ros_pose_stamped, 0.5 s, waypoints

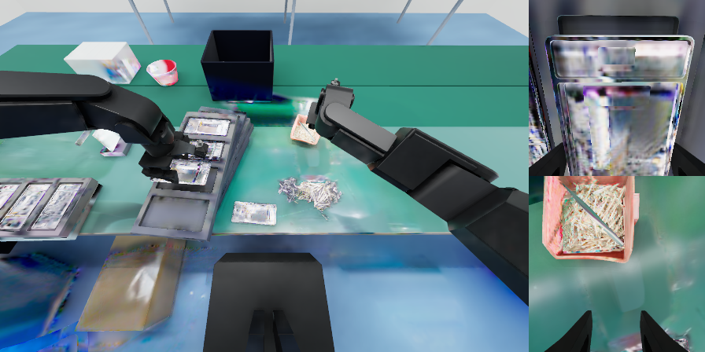R 636 -166 166, 39 -12 -91, -30 -95 -1, 34. L 456 253 191, -1 0 -100, -100 8 1, 73. Base. Camera 217 23 573, 49 0 -87, 0 -100 0
right_pose: {position: {x: 0.6359, y: -0.1659, z: 0.1665}, orientation: {x: 0.966, y: -0.149, z: 0.208, w: 0.028}}
right_gripper: {position: 0.0337}
left_pose: {position: {x: 0.4565, y: 0.2527, z: 0.1915}, orientation: {x: 0.677, y: -0.736, z: -0.005, w: 0.005}}
left_gripper: {position: 0.0732}
base: {forward: 0.0000, left: 0.0000, turn_left: 0.000}

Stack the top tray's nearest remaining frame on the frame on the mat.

right_pose: {position: {x: 0.6359, y: -0.1657, z: 0.1665}, orientation: {x: 0.966, y: -0.149, z: 0.208, w: 0.029}}
right_gripper: {position: 0.0335}
left_pose: {position: {x: 0.4042, y: 0.0719, z: 0.1886}, orientation: {x: 0.680, y: -0.733, z: 0.011, w: -0.002}}
left_gripper: {position: 0.0630}
base: {forward: 0.0000, left: 0.0000, turn_left: 0.001}
